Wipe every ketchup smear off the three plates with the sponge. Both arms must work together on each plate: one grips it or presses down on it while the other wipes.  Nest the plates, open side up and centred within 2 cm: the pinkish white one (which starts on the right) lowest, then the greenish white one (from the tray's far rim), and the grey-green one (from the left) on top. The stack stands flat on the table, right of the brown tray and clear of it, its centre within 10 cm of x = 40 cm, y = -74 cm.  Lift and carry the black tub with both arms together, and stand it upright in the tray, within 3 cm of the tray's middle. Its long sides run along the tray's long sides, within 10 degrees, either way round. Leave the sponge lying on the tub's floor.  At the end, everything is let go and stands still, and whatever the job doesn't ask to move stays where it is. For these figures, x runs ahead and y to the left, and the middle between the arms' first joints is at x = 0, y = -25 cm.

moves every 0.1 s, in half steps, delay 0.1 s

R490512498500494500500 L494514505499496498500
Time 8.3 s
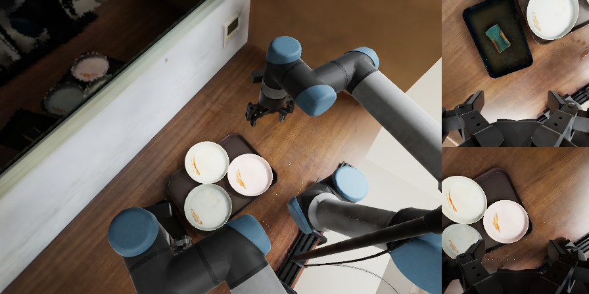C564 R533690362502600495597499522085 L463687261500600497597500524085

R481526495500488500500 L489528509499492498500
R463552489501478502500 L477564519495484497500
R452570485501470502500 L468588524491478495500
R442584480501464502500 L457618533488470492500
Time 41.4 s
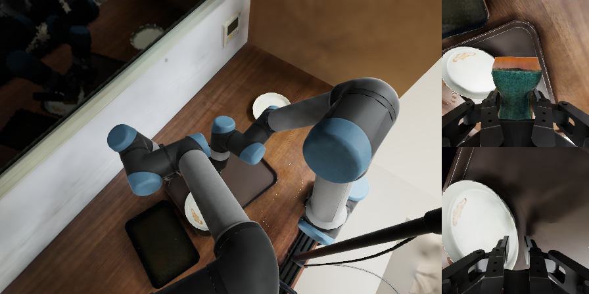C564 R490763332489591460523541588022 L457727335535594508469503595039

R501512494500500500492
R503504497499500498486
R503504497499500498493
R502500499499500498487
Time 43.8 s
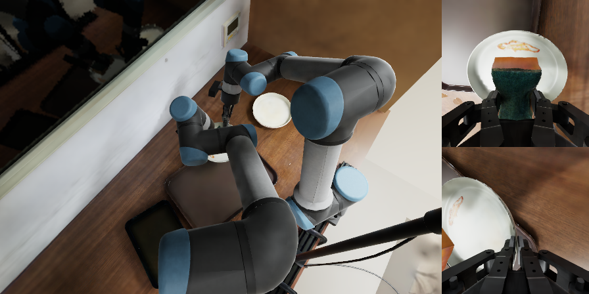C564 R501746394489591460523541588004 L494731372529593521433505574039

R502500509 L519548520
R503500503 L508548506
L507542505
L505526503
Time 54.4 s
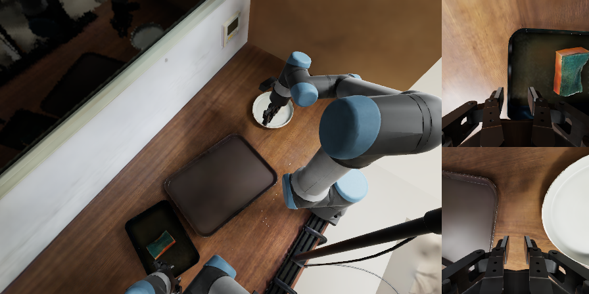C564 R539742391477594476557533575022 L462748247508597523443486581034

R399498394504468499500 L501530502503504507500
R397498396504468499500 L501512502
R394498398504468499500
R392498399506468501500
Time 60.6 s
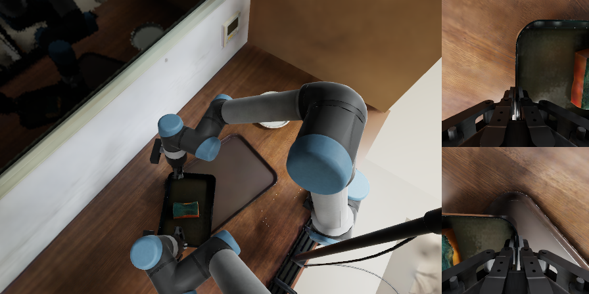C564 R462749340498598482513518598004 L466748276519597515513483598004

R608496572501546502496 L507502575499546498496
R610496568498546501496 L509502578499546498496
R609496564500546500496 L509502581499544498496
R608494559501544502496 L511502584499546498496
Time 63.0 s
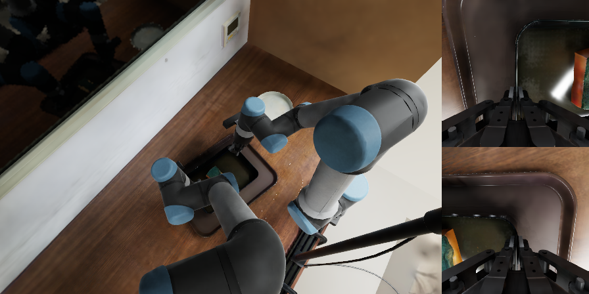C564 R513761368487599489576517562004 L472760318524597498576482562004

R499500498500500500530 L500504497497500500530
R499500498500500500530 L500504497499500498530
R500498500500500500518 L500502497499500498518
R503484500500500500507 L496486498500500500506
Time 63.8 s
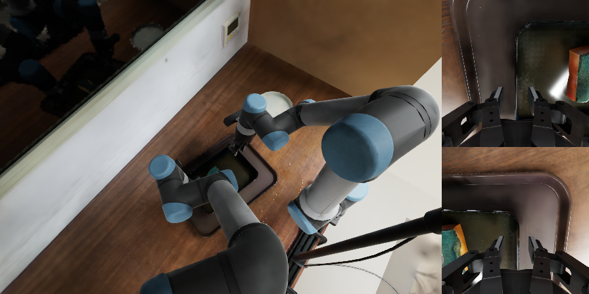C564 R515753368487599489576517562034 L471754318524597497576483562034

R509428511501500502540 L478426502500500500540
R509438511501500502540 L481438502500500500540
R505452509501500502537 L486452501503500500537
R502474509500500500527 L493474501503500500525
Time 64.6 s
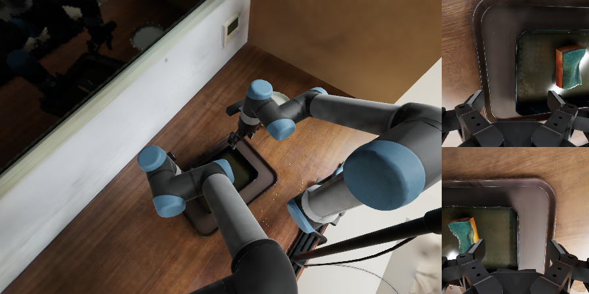C564 R516741370486598488576518562085 L468742318524597497577483562085

L497496500
hold
hold
hold
hold
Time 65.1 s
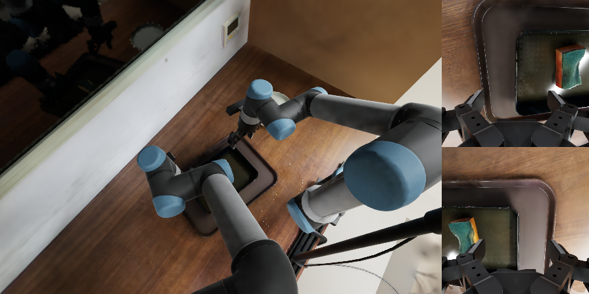C564 R516741370486598488576518562085 L467742318524597497576482562085

hold
hold
hold
hold
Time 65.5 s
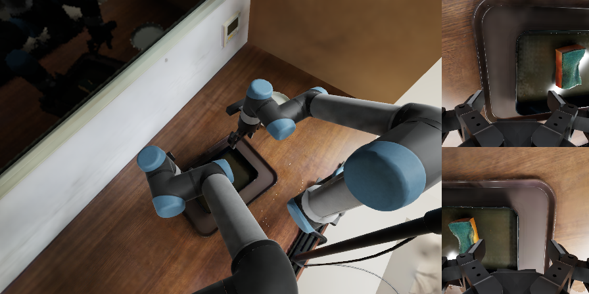C564 R516741370486598489576518562085 L467742318525597497576482562085

hold
hold
hold
hold
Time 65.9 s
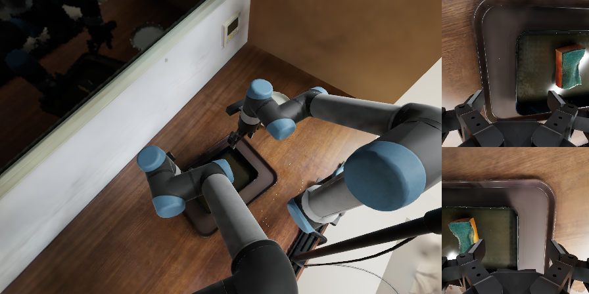C564 R516741370486598489576518562085 L467742318525597497576482562085

done
